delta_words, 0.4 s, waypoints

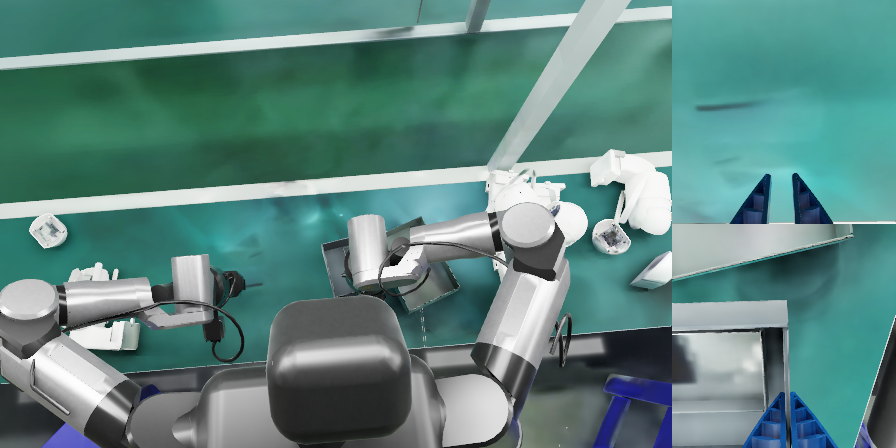R 41 1203 252, 0 100 -1, 25 -1 -97, 2. L -274 1237 285, -2 97 26, -100 0 -9, 13. Camera 1331, -1 95 32, 100 1 0

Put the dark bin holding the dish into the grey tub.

R right 147 down 25 away 37 ccw 10 close 2 L right 0 open 1
